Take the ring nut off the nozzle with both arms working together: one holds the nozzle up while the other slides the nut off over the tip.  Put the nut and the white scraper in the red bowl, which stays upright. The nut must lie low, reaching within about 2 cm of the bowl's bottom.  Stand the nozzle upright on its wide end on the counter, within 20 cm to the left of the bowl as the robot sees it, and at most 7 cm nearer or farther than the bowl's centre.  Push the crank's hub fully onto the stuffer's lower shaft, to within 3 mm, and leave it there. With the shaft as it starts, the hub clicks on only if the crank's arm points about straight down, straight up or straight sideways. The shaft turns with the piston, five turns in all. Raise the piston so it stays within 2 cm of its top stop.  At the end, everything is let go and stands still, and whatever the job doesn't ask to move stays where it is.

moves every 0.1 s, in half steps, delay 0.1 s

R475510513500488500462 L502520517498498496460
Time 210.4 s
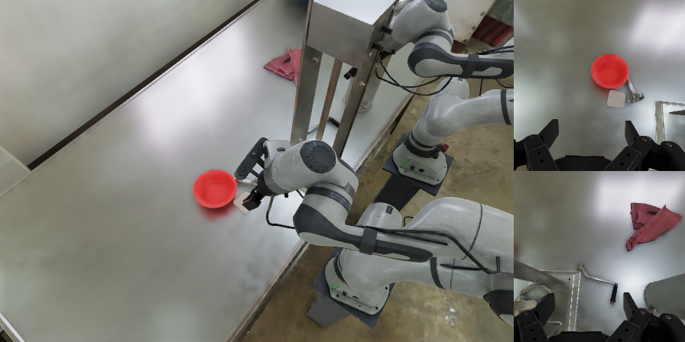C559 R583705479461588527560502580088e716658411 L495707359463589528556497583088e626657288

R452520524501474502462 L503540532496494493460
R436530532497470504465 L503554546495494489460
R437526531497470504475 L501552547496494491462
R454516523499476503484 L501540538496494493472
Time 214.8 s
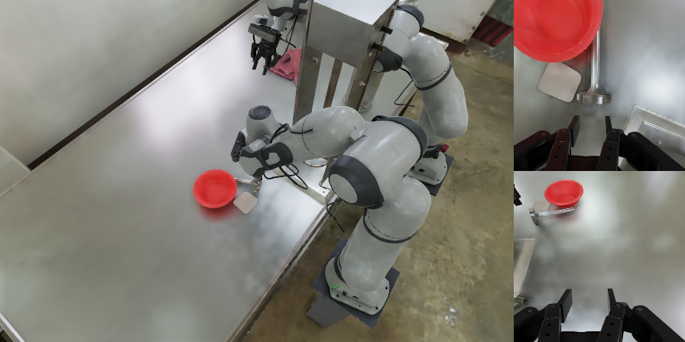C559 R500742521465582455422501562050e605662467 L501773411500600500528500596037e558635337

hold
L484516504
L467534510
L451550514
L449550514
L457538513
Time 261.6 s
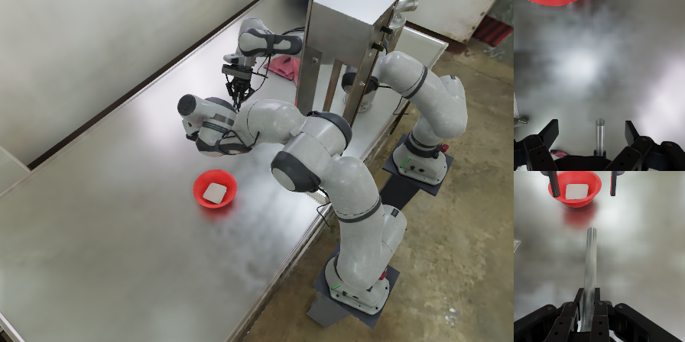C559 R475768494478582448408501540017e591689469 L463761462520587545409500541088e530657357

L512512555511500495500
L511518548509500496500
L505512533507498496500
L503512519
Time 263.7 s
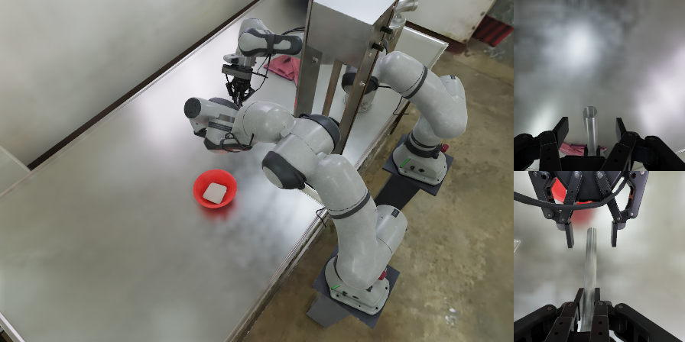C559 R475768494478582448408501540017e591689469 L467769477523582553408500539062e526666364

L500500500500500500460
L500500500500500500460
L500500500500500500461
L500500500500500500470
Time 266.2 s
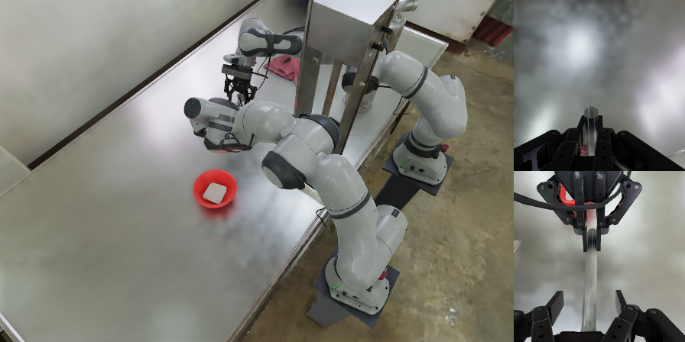C559 R475768494477582447408500540070e591689469 L468769477523582553408500539017e526666364

hold
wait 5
R506480513
R511460526
R520442535 L493492486
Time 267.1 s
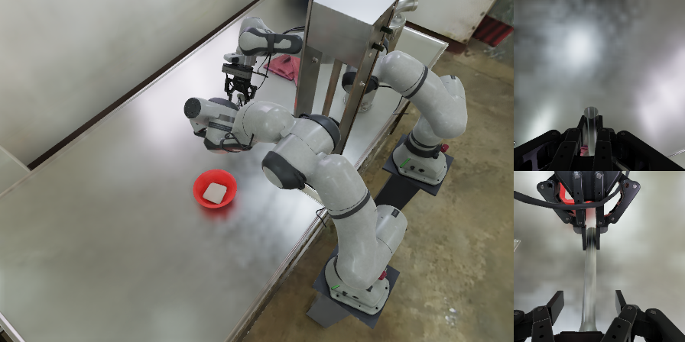C559 R476766496477582448408500540070e592688470 L468769477523582553408500539017e526665364

R525444537 L487484471
R523456529 L486480462
R535466525503502496500 L484478454497502504490
R550472524504502496500 L480478447495504507490
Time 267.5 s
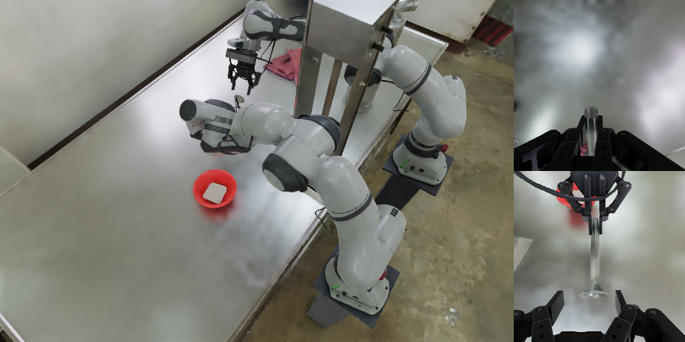C559 R481755504477582448408500540070e595683473 L465766471523582553408500540017e526662360

R556476521 L478476444495504507490
R557480520504502498500 L478480444489506510490
R561488523504504496500 L478488444486508516490
R558488518504502496500 L481488449486508516490
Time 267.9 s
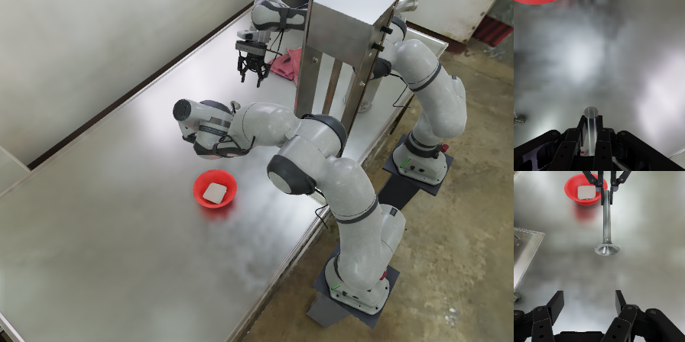C559 R492750509478584450409501542070e600672470 L459761460519586547410496544017e529657356

R558484518505502497500 L480486447486508516490
R560486521505504497500 L477488445482510518490
R559488520 L479488450484508517490
R559484520504502498500 L479486450484508517490
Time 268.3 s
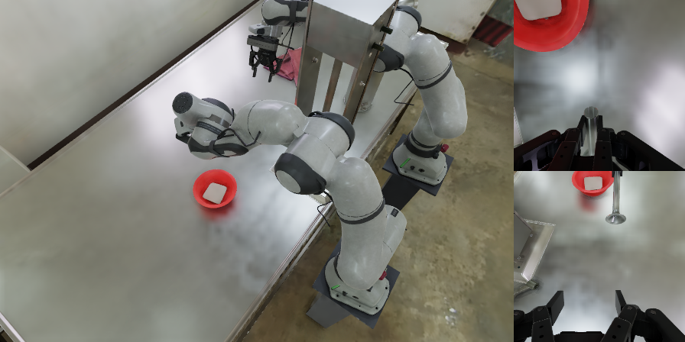C559 R505746513479586453410502544070e606662467 L455758449510593535414490550017e533653354

R561486523504502496500 L477488445485510519490
R558486518504502496500 L477488449487508518490
R556484519505504497500 L479488450487508518490
R560486521505504497500 L477488446483510520490
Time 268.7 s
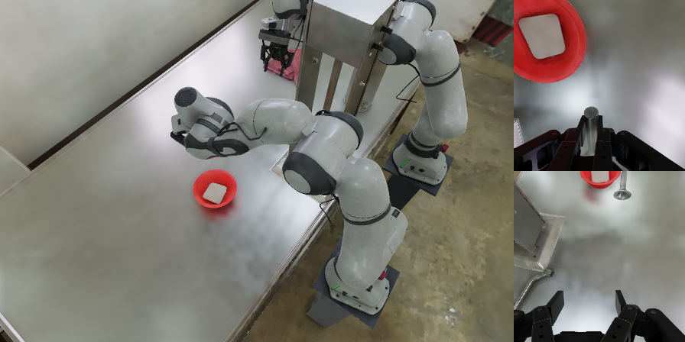C559 R517743518481588456411503545070e612655466 L450755438500597525419486557017e536649352

R559486520505502497500 L478488448484508517490
R559486520505502497500 L479486450486508516490
R561488519504504496500 L476486447485508519490
R558486518504504496500 L479488450485508519490
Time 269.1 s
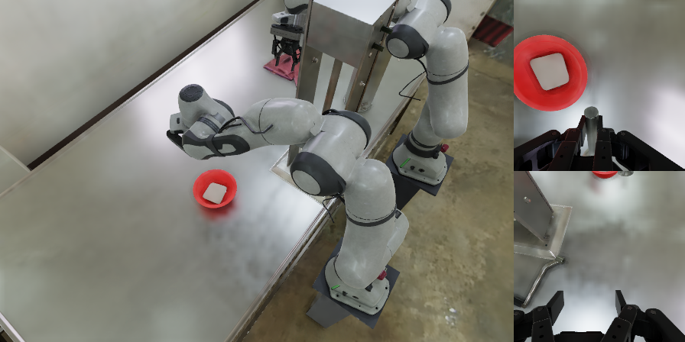C559 R529740523482590460412503547070e619648464 L444753427489598513426483565017e540646349

R561492514506504495500 L481486449484508517490
R565500510510506493500 L477486446485510519490
R563506504510506493500 L476486447487508518490
R560514494512508492500 L478486448487508518490
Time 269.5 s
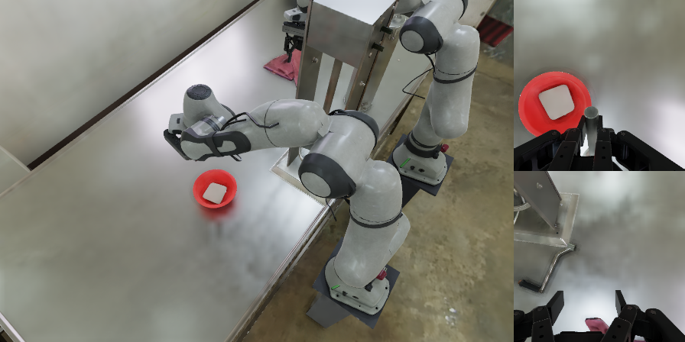C559 R543739526485593465414505550070e628643462 L439749415476597503433481572017e543643347

R561526487515510490500 L477486449485510519490
R554530482515510490500 L478486453486508516490
R546534475515510490500 L481486449486508516490
R541542475516512487500 L476484447483510520490
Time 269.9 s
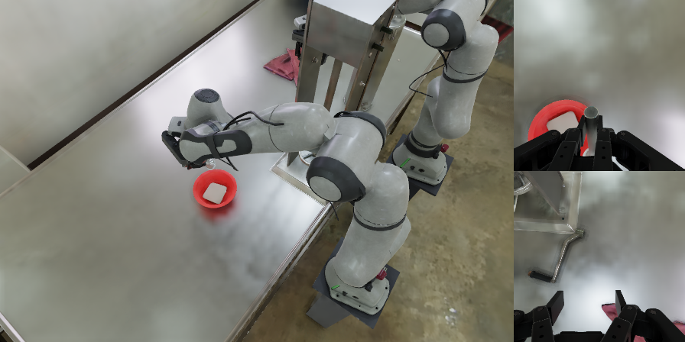C559 R554744523490596476418505556070e638637458 L434747405465593495440482578017e546640343

R537546470516510487500 L479486450487508518490
R533544468515510490500 L483490453487508518490
R531542469517512489500 L484490450485510519490
R529544468515510490500 L486492455487508518490
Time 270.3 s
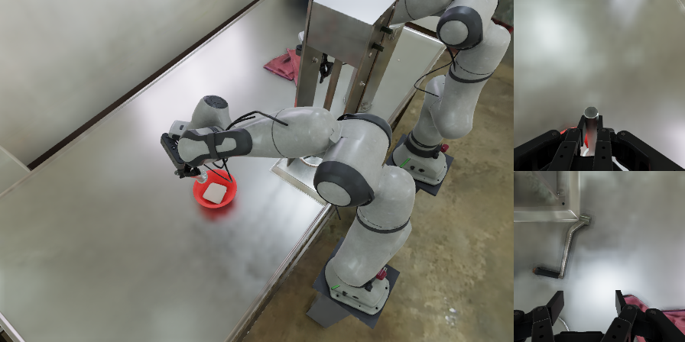C559 R562753517497599487423506563070e645634455 L430744394452587487448484584017e549638340

R528546466515510490500 L495496458487508518490
R531546469516512487500 L499500458485510519490
R529544468517510489500 L505504462487510518490
R526544467517510489500 L508506462487508518490
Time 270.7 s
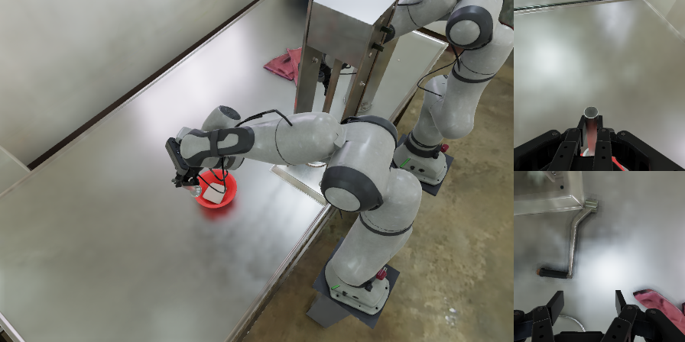C559 R568763510505600499428505569070e648633454 L428743384440578481456488589017e551637337

R531546469517512489500 L512510461485510519490
R529544468515512490500 L515512468486510516490
R527544469515510490500 L517514467487508518490
R528546470516512487500 L518514464485508519490
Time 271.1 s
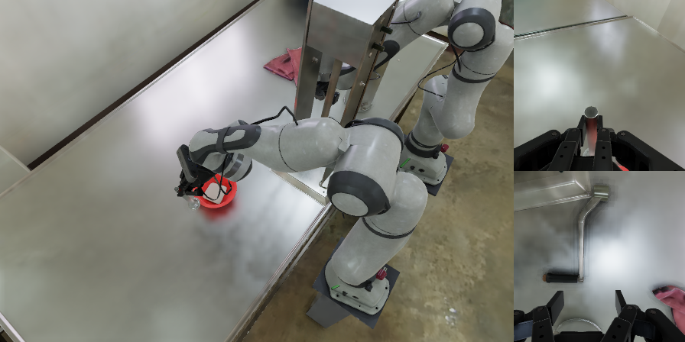C559 R574773502513599509433502574070e647634452 L430745377430567478464493593017e553636334

R526546471516510487500 L522520469487510518490
R512526485508506494500 L516536474489508514490
R503504501 L511548477492506511490
R499494507 L509556482493504508490
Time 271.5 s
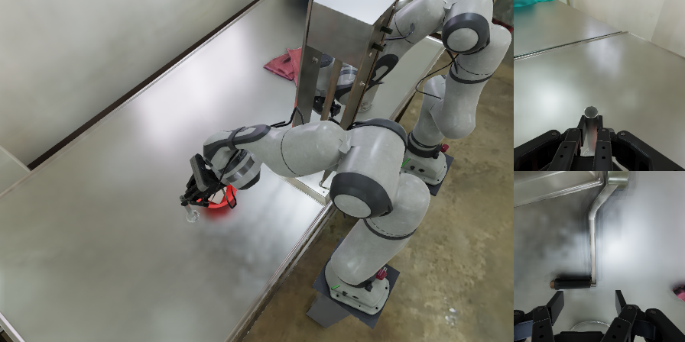C559 R578780497521596516437500578070e642634451 L434751370421556476470498595017e554635334

L504530494496502506490
L500520500
L501524502
L500532500
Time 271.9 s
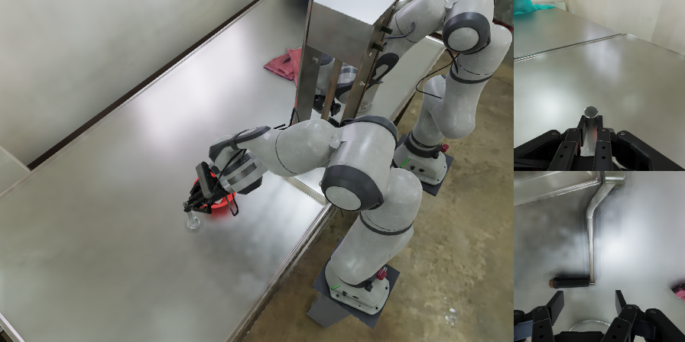C559 R578779498520597516438500578070e643634451 L434758368419553476471499596017e551637338

L499526503
L499516503
L500512500
L500514500
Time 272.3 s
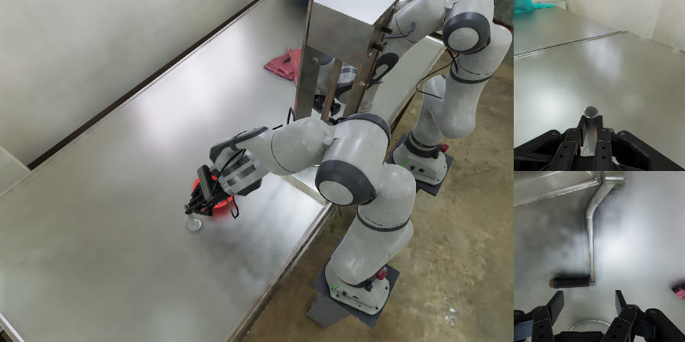C559 R578779498521597516438500578070e643634451 L434763368419553476471500596017e548639341

L500516500
L500516500
L500516500
L499510503
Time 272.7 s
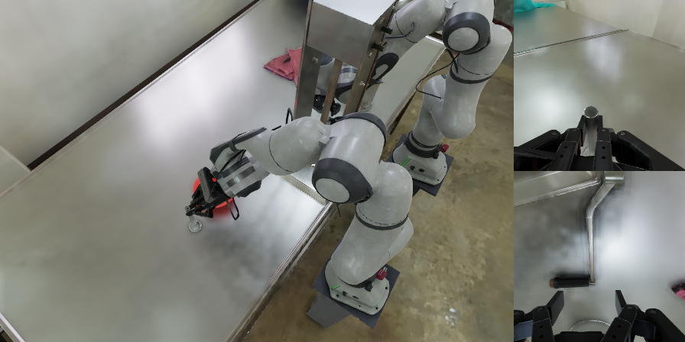C559 R578779498521597516438500578070e643634451 L434765368419553476471500596017e547640343

L501504502
hold
hold
hold
R491522491500500500466 L502502499499500498527
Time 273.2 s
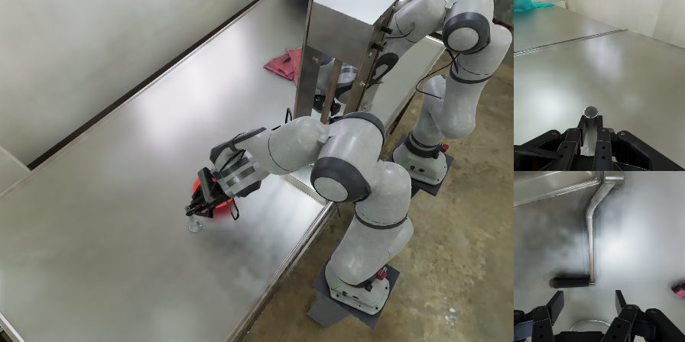C559 R578779498521597516438500578070e642635451 L434766369418553476471500596017e547640343

R480542483500498500466 L502502499499500498527
R474564479501498502469 L518492504499500498527
R478568482501500502479 L533480508500500500519
R486552489501502502489 L536474509500500500510
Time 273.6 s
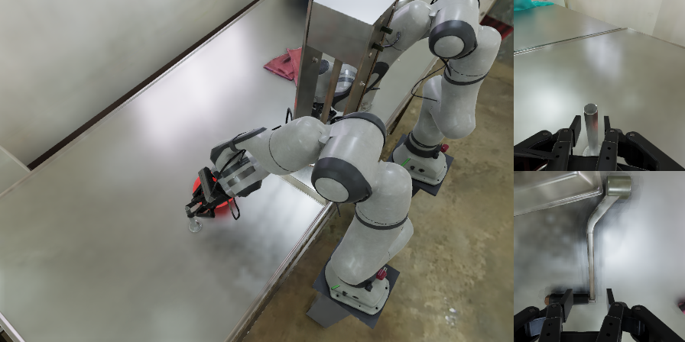C559 R575789494520597516437500578043e633638450 L436765369419553476472500596038e548639342

R491538496 L542470508
R496528500 L550466511499502498500
R500530500 L556460514
R499518498 L550454506497506495500
